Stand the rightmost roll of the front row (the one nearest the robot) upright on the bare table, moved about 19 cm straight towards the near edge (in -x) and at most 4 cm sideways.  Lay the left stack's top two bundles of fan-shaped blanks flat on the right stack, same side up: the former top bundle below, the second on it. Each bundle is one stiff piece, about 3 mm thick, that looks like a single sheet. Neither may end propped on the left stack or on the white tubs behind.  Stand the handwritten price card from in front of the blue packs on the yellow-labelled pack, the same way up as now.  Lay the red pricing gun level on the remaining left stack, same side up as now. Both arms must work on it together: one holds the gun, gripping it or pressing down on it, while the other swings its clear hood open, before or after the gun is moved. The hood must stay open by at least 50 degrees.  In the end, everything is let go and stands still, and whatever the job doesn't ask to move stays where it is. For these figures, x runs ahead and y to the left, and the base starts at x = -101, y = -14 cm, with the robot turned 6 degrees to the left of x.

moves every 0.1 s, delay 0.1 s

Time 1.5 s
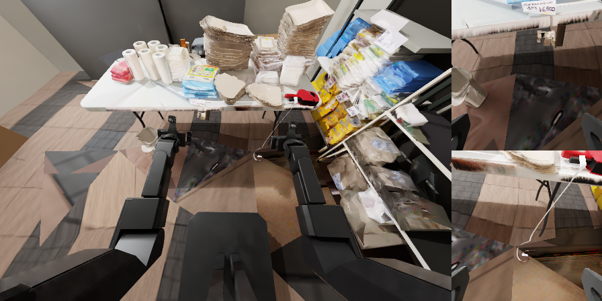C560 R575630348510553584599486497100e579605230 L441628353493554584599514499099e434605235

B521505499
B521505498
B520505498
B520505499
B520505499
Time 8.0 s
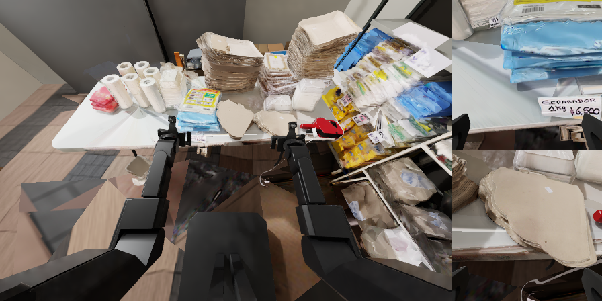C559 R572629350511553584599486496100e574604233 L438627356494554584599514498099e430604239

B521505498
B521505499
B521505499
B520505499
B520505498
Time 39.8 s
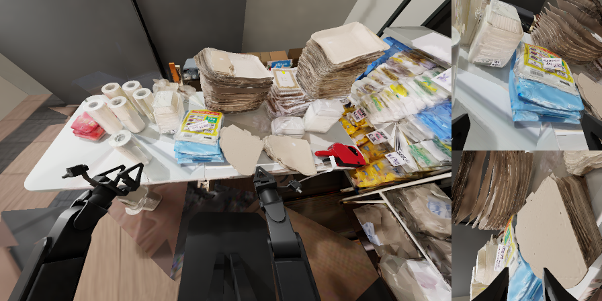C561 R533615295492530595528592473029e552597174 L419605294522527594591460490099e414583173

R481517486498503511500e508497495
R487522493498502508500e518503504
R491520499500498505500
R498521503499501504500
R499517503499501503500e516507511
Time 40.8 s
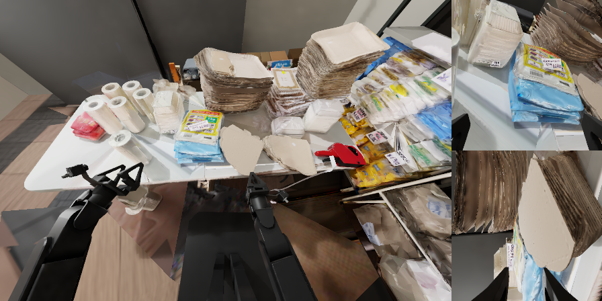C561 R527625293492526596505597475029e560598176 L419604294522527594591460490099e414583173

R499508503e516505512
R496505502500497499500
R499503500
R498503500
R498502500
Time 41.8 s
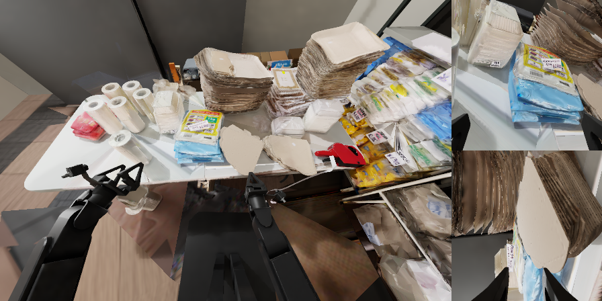C561 R527627294492525596503597475029e564600179 L419604294522527594591460490099e414583173

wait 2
R504512492504500500500
R508522484507500501500
R507530483
R504528491503500499500
R502518500513501501500
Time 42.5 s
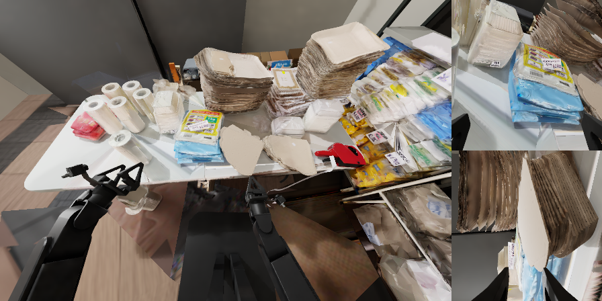C561 R528631291491515598501599485029e567600180 L419604294522527594591460490099e414583173

R500526507510500499500e504512526
R499525512505499498500e504512528
R497514509504498499500
R497508507
R497505507
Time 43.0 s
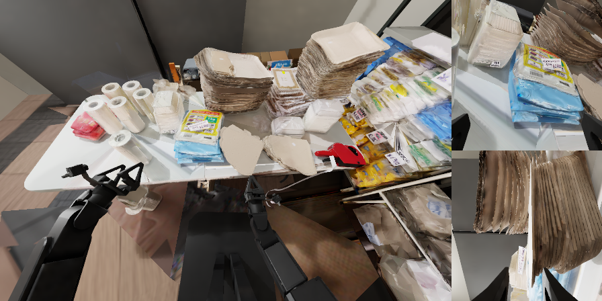C561 R529638295492499600500600501029e568604189 L419604294522527594591460490099e414583173

R497501508
R497499508
R497500508
R497500506
R497500505
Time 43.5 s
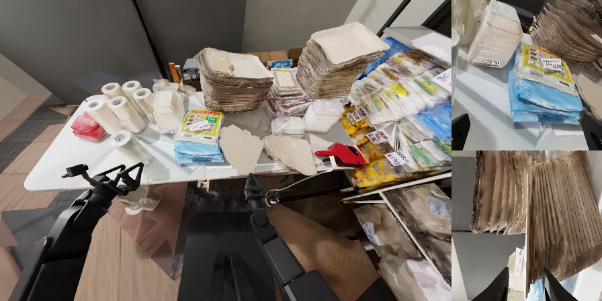C561 R529639298492500600501600501029e568605192 L419604294522527594591460490099e414583173

R497500505
R497500503500500500470e502502505
R497499502500500500470e502501504
R497499500500499500485
hold
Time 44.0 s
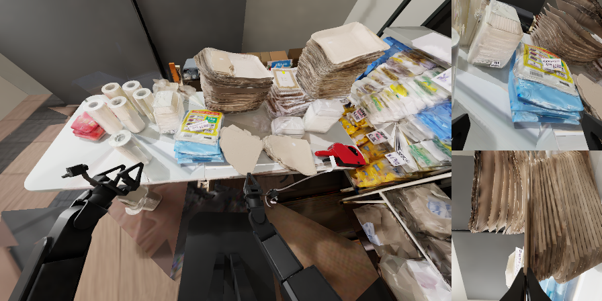C561 R528639300491500600501600500002e569605194 L419604294522527594591460490099e414583173

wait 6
R505485498
R509470496
R522472495502499501498
R533481497503498501498
R540492500
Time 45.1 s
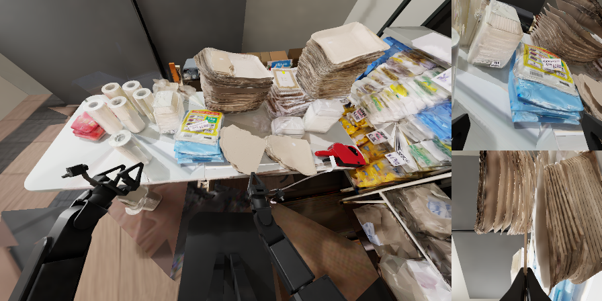C561 R533633298489501599500600499002e574603190 L419604294522527594591460490099e414583173

R540493501501499499498
R536496499501498500498
R537497498501498499498
R525499499
R524500498500499499498e511494496
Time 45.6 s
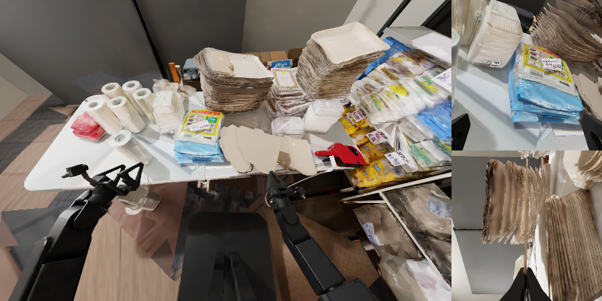C561 R553631299486501599502600500002e589598189 L419604294522527594591460490099e414583173

R528500498501498501498e514492497
R539502498500499499498
R529506498498499497498
R527506497499499498498
R529505496499498501498
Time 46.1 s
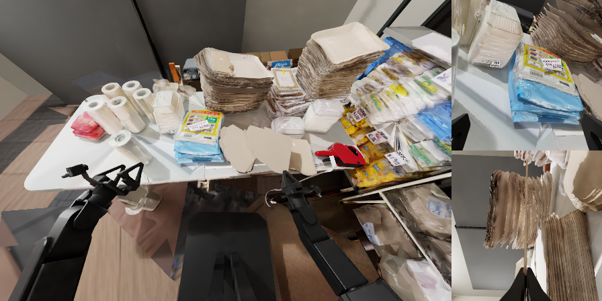C561 R565629299482499598500600502002e597594189 L419604294522527594591460490099e414583173

R540508497498498498498
R531506498499499497498
R527507497e508494499
R530506497499499500498e508494499
R540507497499499499498
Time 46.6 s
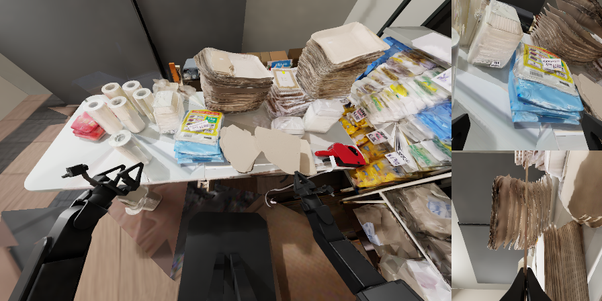C561 R579630298478498597499600502002e606589191 L419604294522527594591460490099e414583173

R531506497
R529508498498500498498
R531507499499499500498
R540509499499499498498e504498503
R536519503e492510508
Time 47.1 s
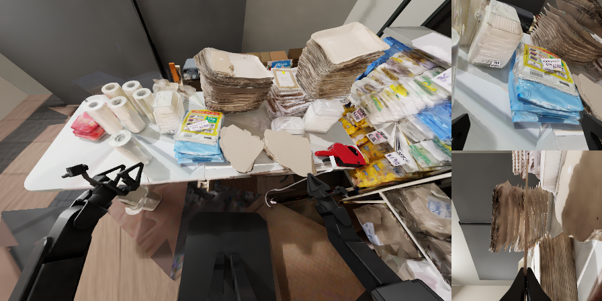C561 R593631296473499596499600500002e610586192 L419604294522527594591460490099e414583173

R528528506500503499498
R514532503498502501498
R506531500497502501498e478520509
R501527500e473521506
R500523503500504502498
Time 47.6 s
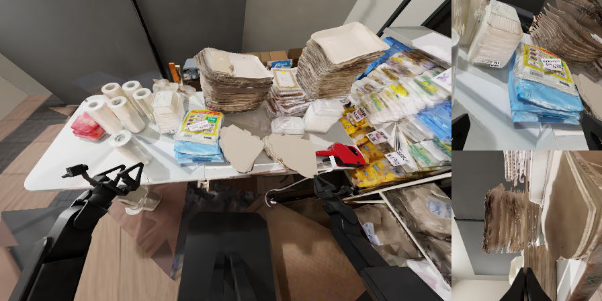C560 R603638299471500596502600501002e608589198 L419602294521527594591460491099e415581172

R500519502
R502517501
R501514500e481512503
R498513500e478513502
R499511501500504502498
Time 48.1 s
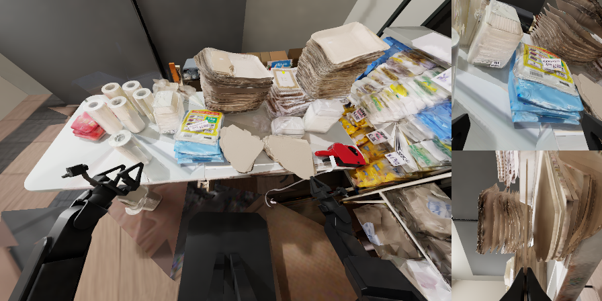C560 R604645299471500596502600501002e601594202 L419602294521527594591460491099e415581172

R498512501
R498512500
R497510500e484509504
R496507500e484508501
R497504501500503502498
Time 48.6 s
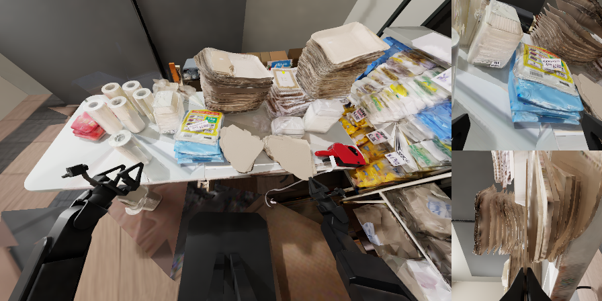C560 R604648299472500596502600500002e597597204 L419602294521527594591460491099e415581172

R496504500
R496504500
R496503500
R496503501
R496502501
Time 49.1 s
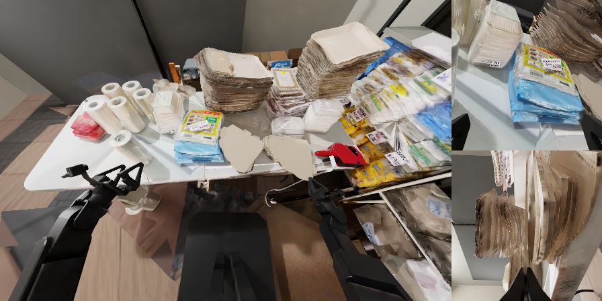C560 R604649299473500596501600500002e595598204 L419602294521527594591460491099e415581172

R498501501
hold
hold
hold
R500501500500500500520
R500501500500500500520
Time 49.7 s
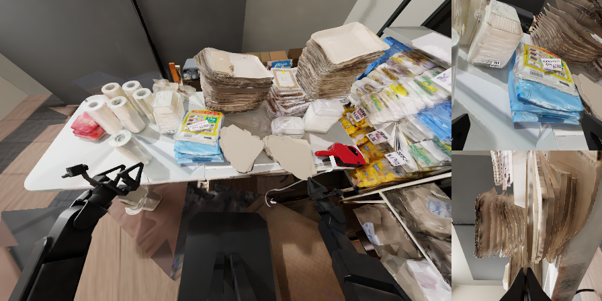C560 R603649300473500596501600500004e595598204 L419602294521527594591460491099e415581172

R500501500500500500515
hold
hold
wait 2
R503500485
R507500471
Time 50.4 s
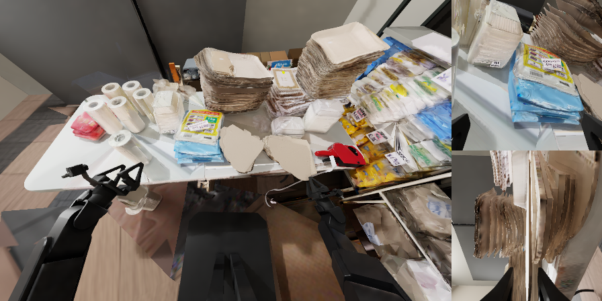C560 R603649299473500596501600500021e594598203 L419602294521527594591460491099e415581172

R511501465
R495495472497502500509e483497465
R480485484498504499509e474497460
R473476490502504500505
R467479494500500499500
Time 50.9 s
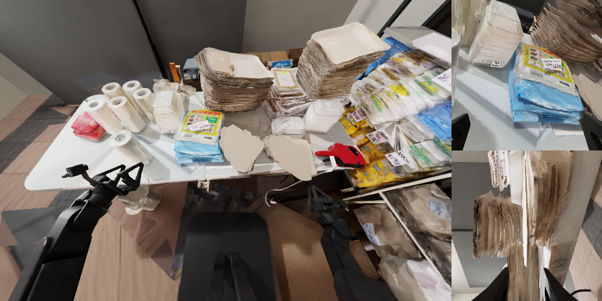C561 R600651287479505598500600495029e587599190 L419604294522527594591460490099e414583173

R468477500499502498500
R462475502500502500500
R469480501
R472481501501501500500
R471482501498502498500
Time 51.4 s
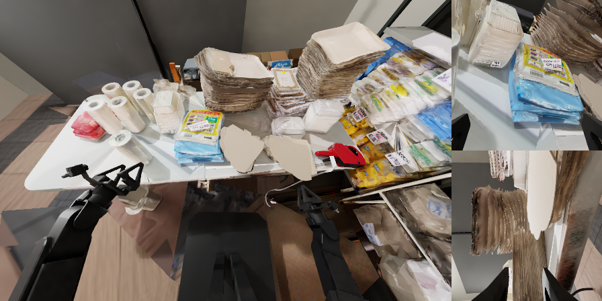C561 R586645286483509598501600491029e577597179 L419604294522527594591460490099e414583173

R461477499499502500500
R471482499
R474480500501501500500
R472482500498503499500
R462478499499503501500
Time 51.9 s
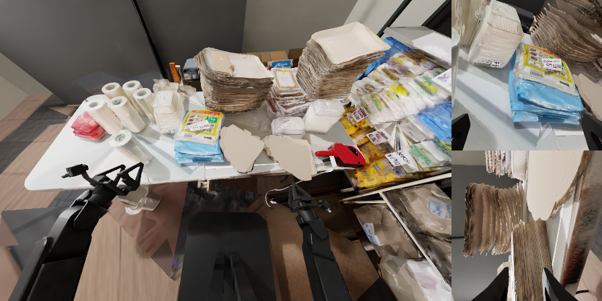C561 R573640287488515598503599485029e568596174 L419604294522527594591460490099e414583173

R471481499
R476480501500501500500e495495491
R473483500497503498500e497493490
R461477498499501500500
R474481499
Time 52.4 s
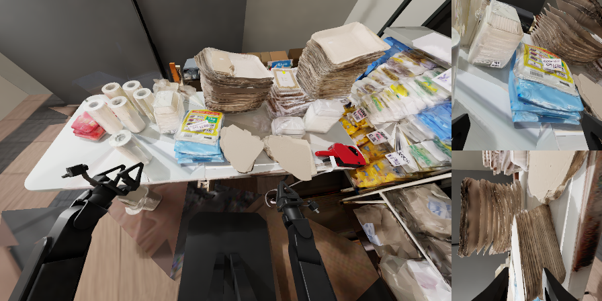C561 R558635287494521598502598479029e559594170 L419604294522527594591460490099e414583173

R474482501500502501500e498497495
R472485501497502499500e502498497
R461479500499499499500
R477483500
R474488503500502502500e502503504
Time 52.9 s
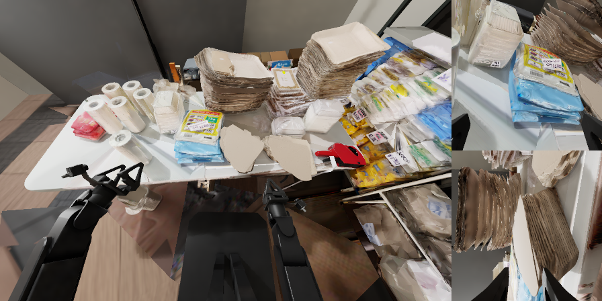C561 R544630288498524597502597476029e555594169 L419604294522527594591460490099e414583173

R471493506e508507509
R462490509501497500500
R477491509
R480496508e507509513
R482501507e516511516
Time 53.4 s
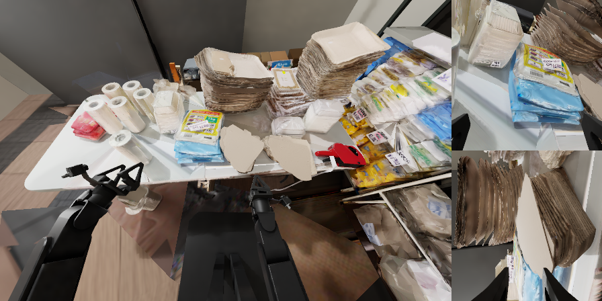C561 R532627291502525597500597475029e552596173 L419604294522527594591460490099e414583173

R480502508500497500500
R486505505
R488504502e513507512
R489502503e517508514
R490501503501496500500
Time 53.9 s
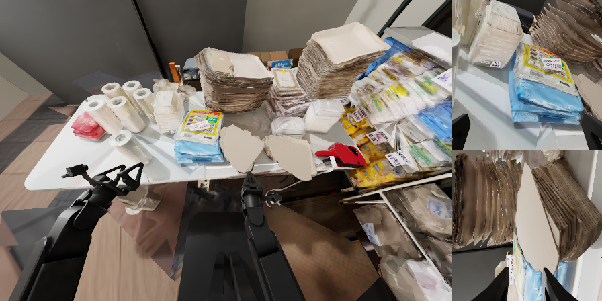C561 R524627295502526597500597474029e555600179 L419604294522527594591460490099e414583173

R495504501
R495505501
R493503502e512506512
R494502502e516506513
R495501500500497499500
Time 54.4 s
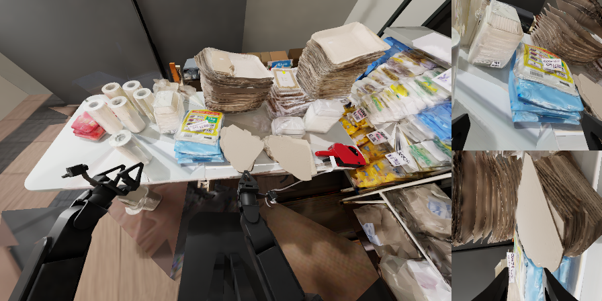C561 R521628296502525597499597475029e558602183 L419604294522527594591460490099e414583173

R501504498
R502503497
R502502498
R502502498
R501502498
R501501498
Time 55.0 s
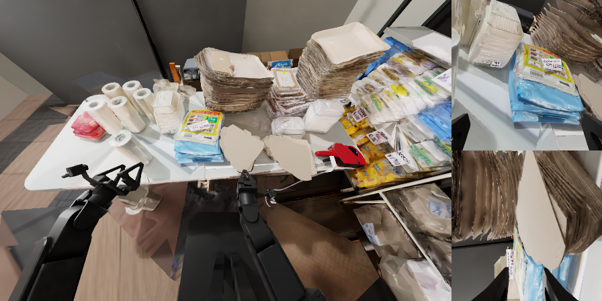C561 R521628297501525597501597475029e560603185 L419604294522527594591460490099e414583173

hold
hold
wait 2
R500513507497500500540
R500527514494500500540
R501524514495500499536
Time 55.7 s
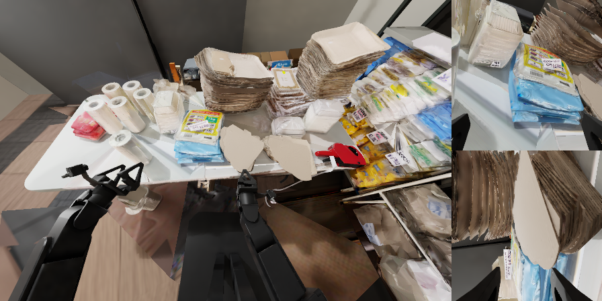C561 R520631297500528596500596472054e561603186 L419604294522527594591460490099e414583173

R503525516495501499516e505508523
R501531515493501500506e504509525
R499524513496498498500
R500522507
R501526502498500499500
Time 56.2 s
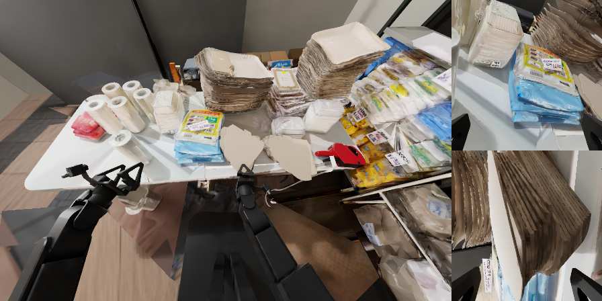C561 R521642304500535594500594465079e562607196 L419604294522527594591460490099e414583173

R501525501497500499500
R501514503e507503512
R502510503e508503511
R500508497
R499507490
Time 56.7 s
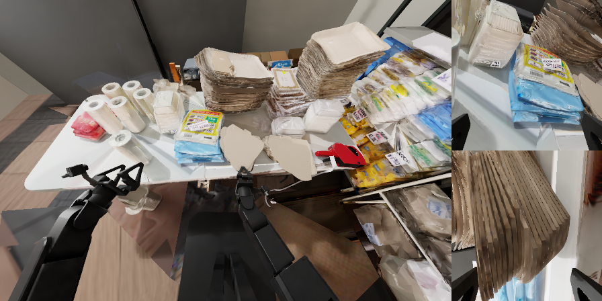C561 R521649304500536593500593464079e564607199 L419604294522527594591460490099e414583173

R498505488
R499506486
R499505487
R500505486e508498496
R500505486e509498496
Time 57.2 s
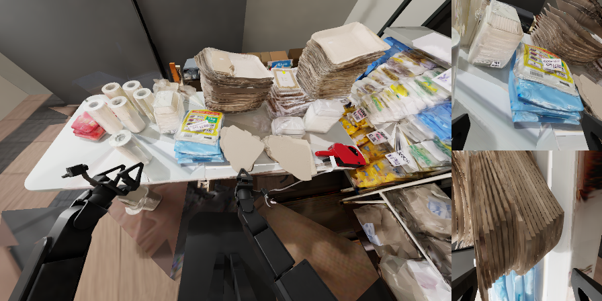C561 R521649301501535594499594465080e564607197 L419604294522527594591460490099e414583173

R499505487
R499504489
R499504492
R499504494
R500504495
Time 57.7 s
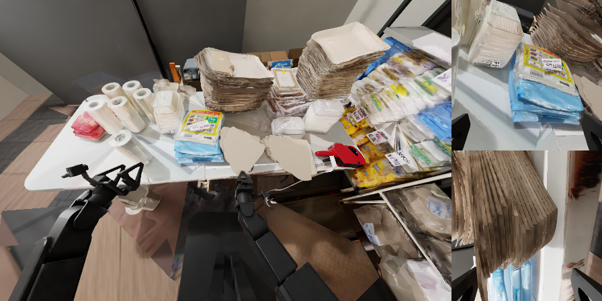C561 R521649298500535594500594465080e566606196 L419604294522527594591460490099e414583173

R500504495
R500504495
R500504496
R500504496
R500504497
R500504497
R500495497501500499460
R500485496503500499460
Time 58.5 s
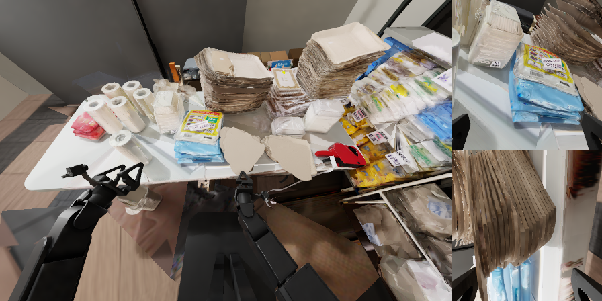C561 R520648298501535594500594465073e566606196 L419604294522527594591460490099e414583173

R500487496508500500464
R500492498512499500484
R501497503514499499500
R501494507516500499500
R500493509515500499500
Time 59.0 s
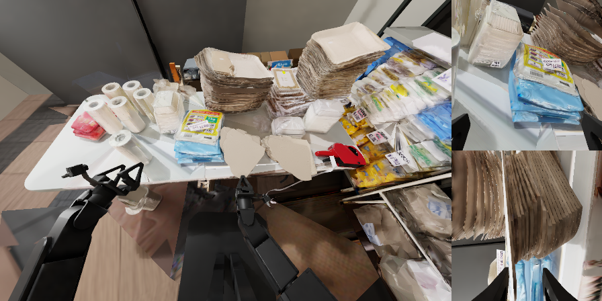C561 R520642296501516599499599484029e568606194 L419604294522527594591460490099e414583173

R500491512516500499500
R499494512510499499500
R499501512
R500496510502500501470
R499494509502500501470
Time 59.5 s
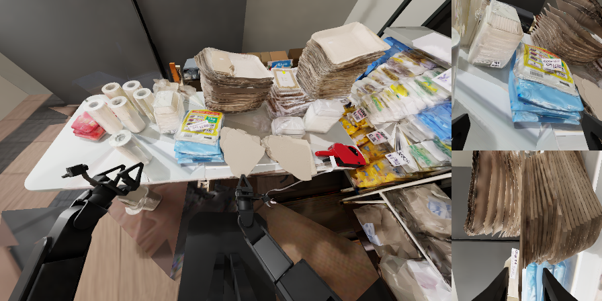C561 R521641297500502600501600498022e568607199 L419604294522527594591460490099e414583173

R499494509502500501485
R500497508
R500497508
R500497508
R501498506
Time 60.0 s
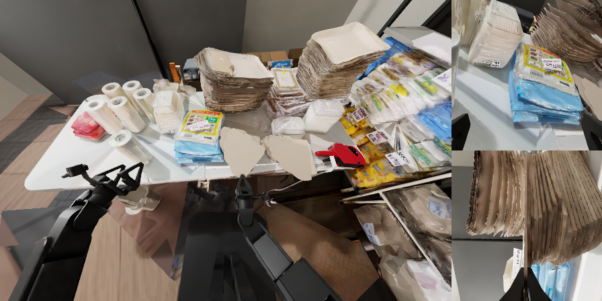C561 R520640298500501600501600499002e568607199 L419604294522527594591460490099e414583173

R501498504
R500498504
R500498503
R500498502
hold
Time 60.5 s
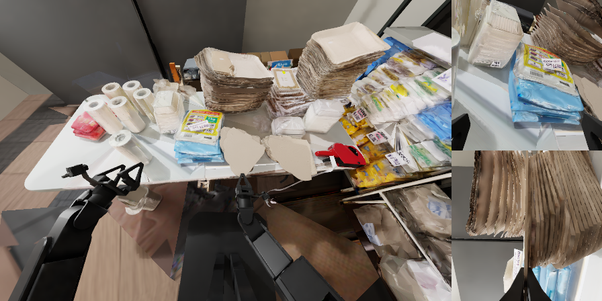C561 R520640299500500600500600500002e568607200 L419604294522527594591460490099e414583173

hold
R504485499
R508471497
R522471494
R535480493503499501498
R539489496
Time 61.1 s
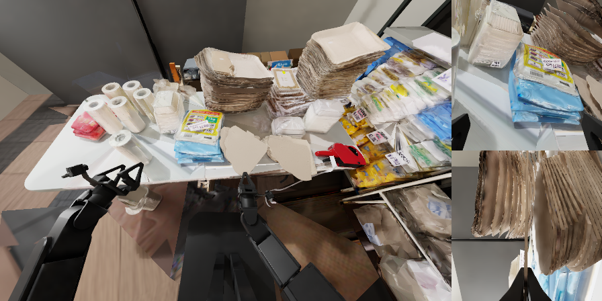C561 R524634299499501600500600499002e572605196 L419604294522527594591460490099e414583173

R539491496502499499498
R535493495
R538495495501498499498
R539495496
R539494495501498499498e524487489
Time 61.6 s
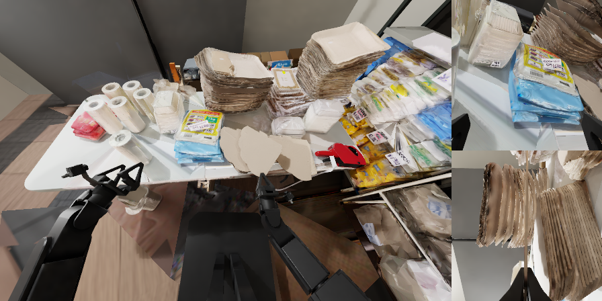C561 R543633297496501600500600499002e586600194 L419604294522527594591460490099e414583173

R537494495e521487490
R538495495501499500498
R537495496
R539497496500498498498
R538500494
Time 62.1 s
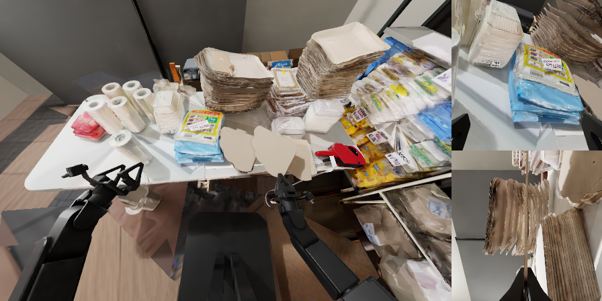C561 R561631296493499600499600500002e599594192 L419604294522527594591460490099e414583173

R538502493500498498498
R539504493
R540507494498498498498
R540509493498498498498
R536509494499499497498e510491498
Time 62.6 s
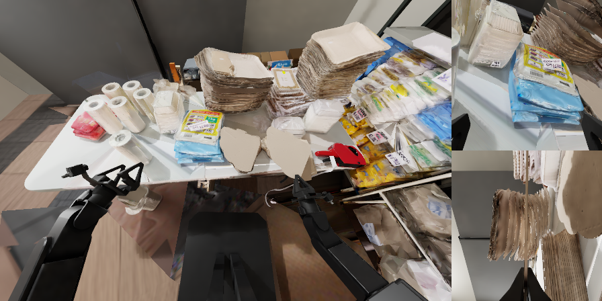C561 R579631295489499599498600501002e609588193 L419604294522527594591460490099e414583173

R526521497e497503501
R518529498
R510530500498501500498
R503524502
R500521500
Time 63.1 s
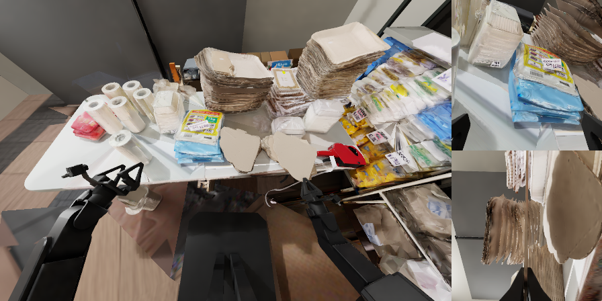C561 R590640294488499599501600501002e609589195 L419604294522527594591460490099e414583173

R498521500e483513503
R497518500e483512501
R501513500
R502509501
R501508501
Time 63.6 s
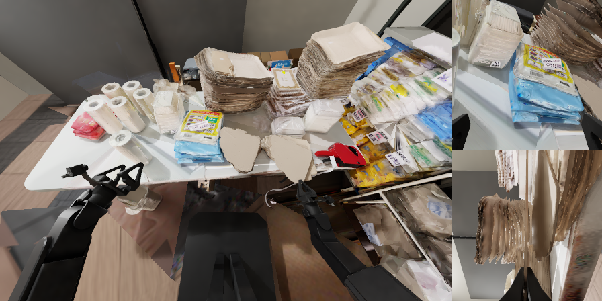C561 R589647294487500599500600500002e603593198 L419604294522527594591460490099e414583173

R499508501
R498509500e487508499
R499508500e487508498
R501505500
hold
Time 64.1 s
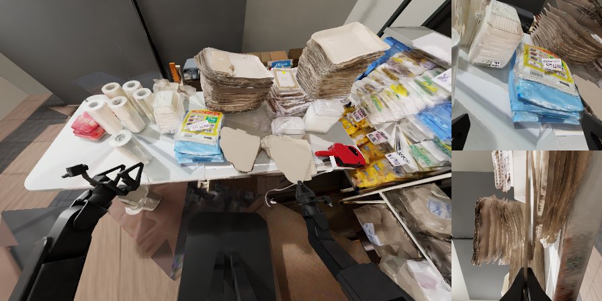C561 R590651294488501599500600499002e600596199 L419604294522527594591460490099e414583173

hold
hold
hold
R498500500
hold
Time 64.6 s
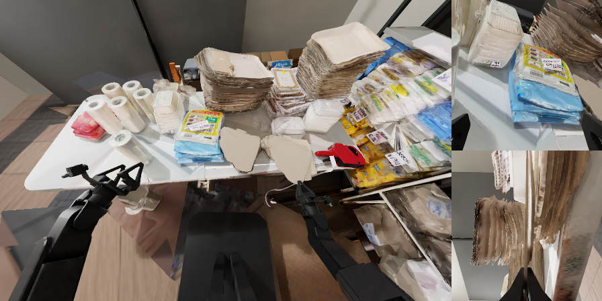C561 R590651294488500599500600500002e600596199 L419604294522527594591460490099e414583173

hold
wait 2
R500500500500500500520
R500500500500500500520
R500500500500500500515
hold
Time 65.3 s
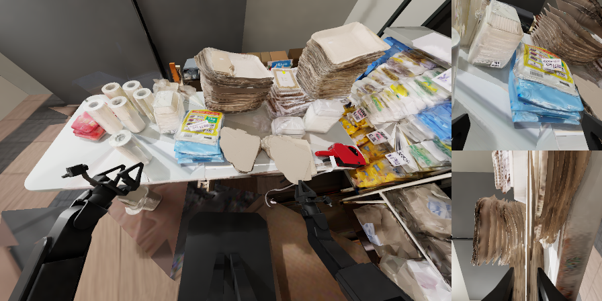C561 R590651294488500599500600500021e600596199 L419604294522527594591460490099e414583173

hold
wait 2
R502500485
R504499470
R506503464
R511497470493502494532
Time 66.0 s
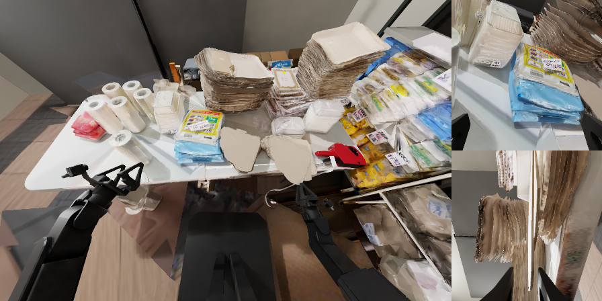C561 R590651289488500599501600501021e600594195 L419604294522527594591460490099e414583173

R517487482490504488532e514475463
R519472492492502486519e519471465
R519470501492504486500
R513469507492502487500
R511467508493502487500
